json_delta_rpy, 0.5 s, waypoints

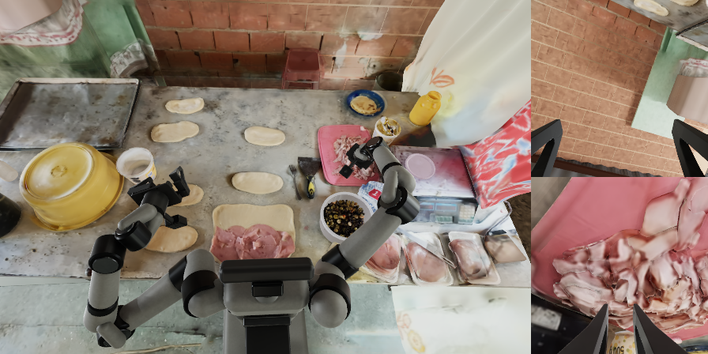R 531 -425 70, 21 -22 -95, 75 66 1, 19. L 275 255 445, 94 -1 -34, -11 94 -33, 89. Camera -133 16 1102, 51 -3 -86, -5 -100 1

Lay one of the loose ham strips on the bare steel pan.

{"right": {"position": {"x": 11.8, "y": -4.6, "z": -18.0}, "rotation": {"roll": -0.3, "pitch": 0.4, "yaw": -11.9}, "grip": 0.22}}
